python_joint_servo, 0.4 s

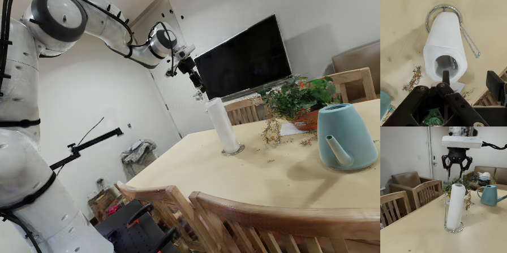R joints 4 27 16 -87 -20 121 69, 703 181 348, 18 -10 -98, 70 71 6, 48. Camera 138 -547 410, 48 85 -22, 75 -52 -40
arm.servo_j([0.064, 0.466, 0.288, -1.527, -0.345, 2.112, 1.208])
arm.gripper.move(0.048)

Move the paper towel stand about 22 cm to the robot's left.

arm.servo_j([0.055, 0.532, 0.270, -1.543, -0.363, 2.197, 1.196])
